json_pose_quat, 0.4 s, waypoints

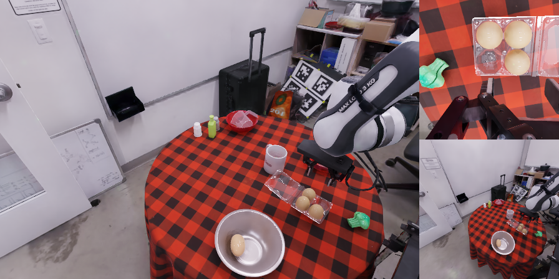R 453 -97 139, -1 0 -100, 100 2 -1, 62. Camera 313 486 719, 59 -50 -63, -67 -74 -4
{"arm": {"position": [0.453, -0.097, 0.139], "rotation": [0.003, -0.699, -0.715, 0.001], "gripper": 0.062}}

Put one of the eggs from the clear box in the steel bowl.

{"arm": {"position": [0.463, -0.098, 0.131], "rotation": [0.002, -0.696, -0.718, 0.002]}}
